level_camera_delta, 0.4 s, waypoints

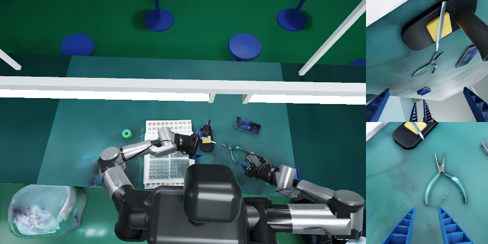R 339 1186 194, -40 82 42, 72 0 70, 32. L 114 1165 287, 67 74 9, 28 -36 89, 100. Camera 1295, 0 94 35, 100 0 0

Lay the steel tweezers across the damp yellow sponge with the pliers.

done
